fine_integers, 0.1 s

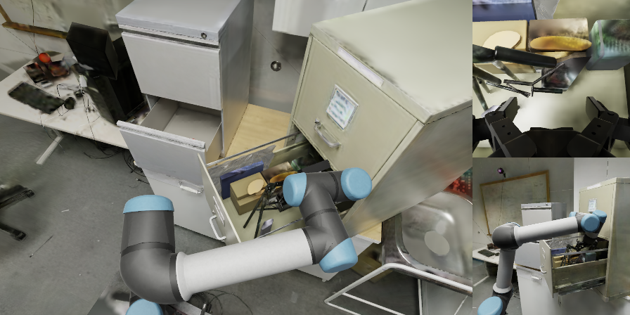R 510 -333 330, 28 36 -89, 73 -68 -4, 85. Camera 19 -301 1102, 57 23 -79, 39 -92 1
50997,-33278,32996,-26233,-11347,-6072,8474

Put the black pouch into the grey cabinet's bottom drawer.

51891,-33612,31534,-25894,-11596,-6120,8489
